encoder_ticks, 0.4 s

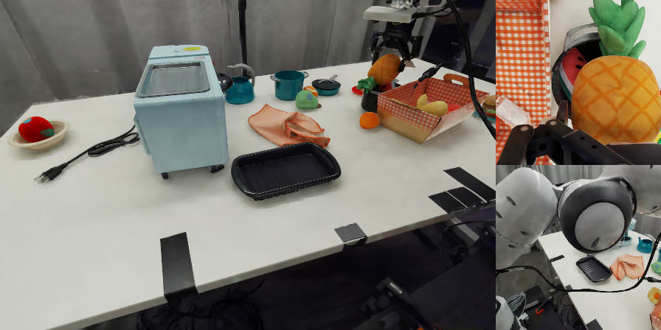R joints -29 52 4 -60 -3 111 56, 686 -355 134, -2 0 -100, 99 14 -2, 88. Camera 139 384 399, 72 -31 -63, -42 -91 -3
1714,2639,2089,1370,2011,3313,2687,88

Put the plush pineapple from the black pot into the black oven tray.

1712,2625,2089,1332,2012,3348,2688,48
